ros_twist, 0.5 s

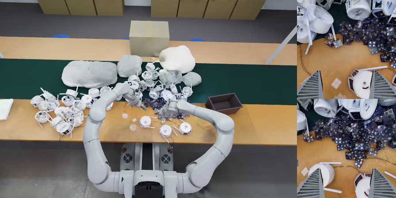R 553 -115 149, 28 14 -95, -21 -96 -20, 119. L 625 83 145, 19 -18 -97, -32 -94 11, 118. Camera -92 16 1373, 55 -1 -83, 1 -100 2

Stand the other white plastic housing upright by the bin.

right_twist: {linear: {x: -0.060, y: 0.109, z: -0.053}, angular: {x: -0.23, y: -0.02, z: -0.04}}
right_gripper: {position: 0.120}
left_twist: {linear: {x: -0.044, y: 0.116, z: 0.032}, angular: {x: 0.13, y: 0.03, z: 0.08}}
left_gripper: {position: 0.120}
